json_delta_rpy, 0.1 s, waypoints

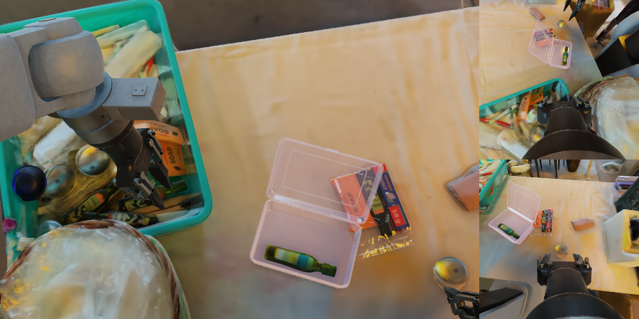R 251 -321 55, 43 7 -90, 17 -99 0, 73. L 414 127 124, -23 -26 -94, -96 25 16, 34. Camera 116 42 975, 37 -4 -93, -10 -100 0

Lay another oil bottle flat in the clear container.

{"right": {"position": {"x": 0.9, "y": -0.6, "z": -0.1}, "rotation": {"roll": -0.1, "pitch": 0.1, "yaw": 0.1}, "grip": 0.72}, "left": {"position": {"x": 16.7, "y": 68.7, "z": -30.0}, "rotation": {"roll": 0.4, "pitch": -0.5, "yaw": -1.4}}}
